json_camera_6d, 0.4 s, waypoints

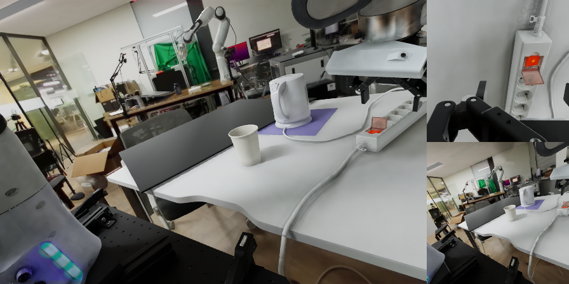R 382 -80 451, 48 66 58, -54 -30 79, 88. Camera 307, -29 -89 -34
{"arm": {"position": [0.382, -0.080, 0.451], "rotation": [-0.690, 0.690, -0.217, -0.543, -0.296, 0.786], "gripper": 0.088}}

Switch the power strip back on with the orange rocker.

{"arm": {"position": [0.420, -0.060, 0.464], "rotation": [-0.668, 0.712, -0.218, -0.576, -0.308, 0.757], "gripper": 0.089}}
